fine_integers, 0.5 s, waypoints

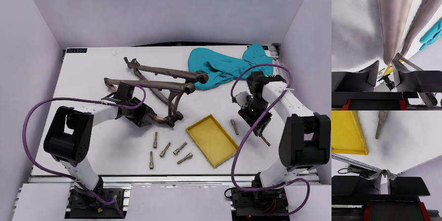R 231 -321 96, -8 -5 -100, 58 -81 0, 17. L 327 105 42, 33 -44 -83, 66 -52 54, 43. Camera -176 24 953, 51 1 -86, 0 -100 -2
23118,-32080,9639,29660,9474,-1454,1731,32700,10482,4159,23284,10675,1661,4289

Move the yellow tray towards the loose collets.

23187,-32007,9635,29705,9469,-1384,0,33494,9279,2959,23285,10687,1905,4284
